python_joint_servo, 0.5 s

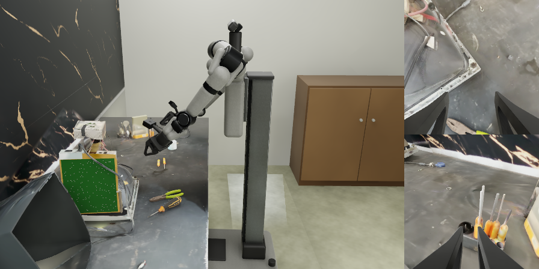R joints 23 73 -16 -106 43 -35 -15, 436 -270 120, 82 54 -20, 55 -83 3, 15. L joints -42 97 -79 -109 61 -10 -12, 392 362 203, 64 -32 -70, -45 -89 0, 49. Torso joints 705. Base. Camera 89 1887 842, 5 -94 -34, -100 -5 0
right.servo_j([0.402, 1.281, -0.277, -1.846, 0.749, -0.605, -0.260])
right.gripper.move(0.015)
left.servo_j([-0.741, 1.688, -1.386, -1.907, 1.070, -0.181, -0.212])
left.gripper.move(0.049)
torso.move(0.705)
base.move(0.000, 0.000, 0.000)

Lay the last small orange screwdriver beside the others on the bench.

right.servo_j([0.374, 1.182, -0.272, -1.783, 0.756, -0.600, -0.311])
left.gripper.move(0.050)
